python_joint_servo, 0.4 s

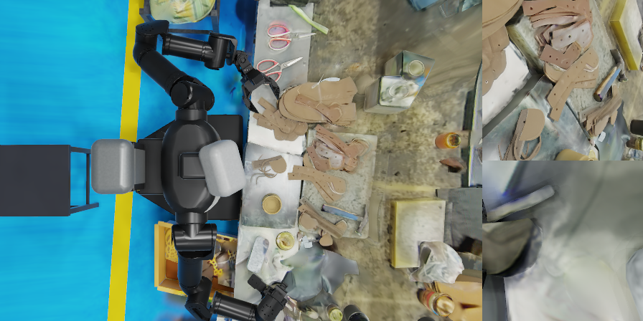R joints 4 -47 -17 -80 82 -66 53, 328 -552 20, 17 -14 -98, 61 79 0, 42. L joints 56 38 32 -136 23 16 -47, 277 241 190, 49 -70 -53, -82 -57 0, 92. Camera 158 -13 2000, 0 2 -100, 100 -1 0
right.servo_j([0.068, -0.814, -0.294, -1.402, 1.427, -1.153, 0.927])
right.gripper.move(0.042)
left.servo_j([0.985, 0.662, 0.556, -2.374, 0.406, 0.273, -0.815])
left.gripper.move(0.092)

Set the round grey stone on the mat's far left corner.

right.servo_j([0.079, -0.816, -0.318, -1.424, 1.382, -1.167, 0.973])
right.gripper.move(0.000)
